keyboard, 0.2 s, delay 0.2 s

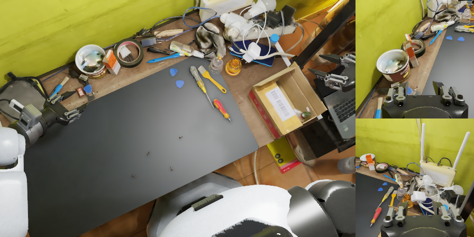R 379 840 339, -60 58 55, 67 -1 74, 51. L -309 1003 287, 43 67 61, 75 10 -65, 53. Camera 1123, 0 98 22, 100 0 0

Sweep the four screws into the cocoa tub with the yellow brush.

R> x1 L> w9 e1 x1
